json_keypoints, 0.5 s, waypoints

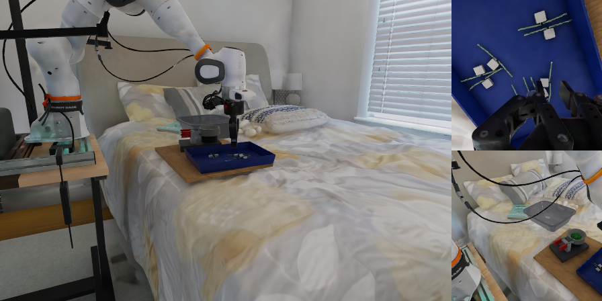R 590 -301 83, 2 2 -100, 45 89 3, 29. Camera 164 -1309 344, 35 90 -25, 93 -36 0
{"arm": {"points": [586.5, -303.8, 203.2, 578.5, -322.9, 82.5, 600.5, -278.9, 84.1]}}

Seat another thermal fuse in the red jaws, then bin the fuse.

{"arm": {"points": [575.3, -298.8, 195.4, 573.2, -321.3, 75.1, 594.8, -278.0, 76.4]}}
